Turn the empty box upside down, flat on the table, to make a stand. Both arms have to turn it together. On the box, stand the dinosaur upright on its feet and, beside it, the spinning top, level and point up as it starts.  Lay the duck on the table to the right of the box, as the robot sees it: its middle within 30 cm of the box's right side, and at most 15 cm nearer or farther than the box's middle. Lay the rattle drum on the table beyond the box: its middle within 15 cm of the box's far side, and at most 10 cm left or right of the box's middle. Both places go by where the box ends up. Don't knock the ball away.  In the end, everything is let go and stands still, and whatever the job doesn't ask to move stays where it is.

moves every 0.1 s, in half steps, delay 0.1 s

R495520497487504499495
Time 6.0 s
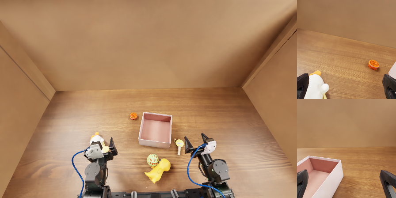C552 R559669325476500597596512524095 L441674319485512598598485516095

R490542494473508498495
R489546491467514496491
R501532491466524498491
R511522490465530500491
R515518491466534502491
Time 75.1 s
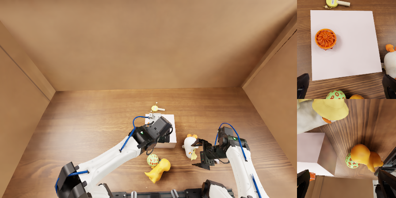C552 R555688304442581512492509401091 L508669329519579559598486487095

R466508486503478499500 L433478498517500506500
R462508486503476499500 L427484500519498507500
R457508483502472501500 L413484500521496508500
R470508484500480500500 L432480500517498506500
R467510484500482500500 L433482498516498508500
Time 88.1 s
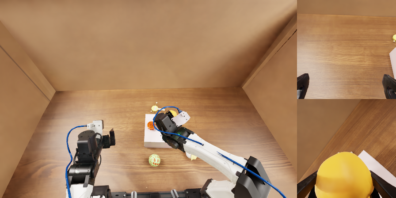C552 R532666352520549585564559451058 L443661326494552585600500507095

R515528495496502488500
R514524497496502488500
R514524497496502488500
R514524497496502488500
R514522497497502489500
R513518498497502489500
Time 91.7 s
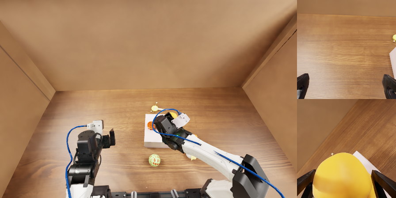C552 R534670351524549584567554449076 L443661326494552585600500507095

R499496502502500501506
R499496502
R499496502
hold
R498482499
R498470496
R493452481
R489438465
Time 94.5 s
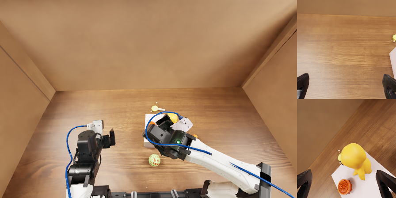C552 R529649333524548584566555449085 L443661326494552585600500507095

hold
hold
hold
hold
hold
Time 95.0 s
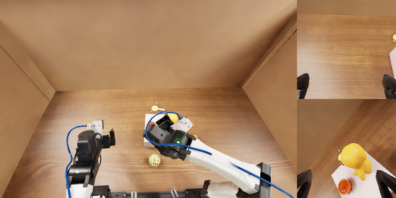C552 R529649333524548584566555449085 L443661326494552585600500507095

hold
hold
hold
hold
hold
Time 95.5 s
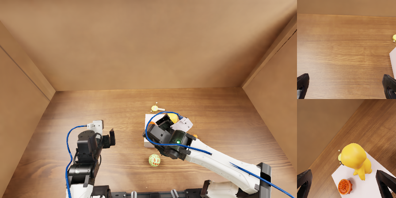C552 R529649333524548584566555449085 L443661326494552585600500507095

done
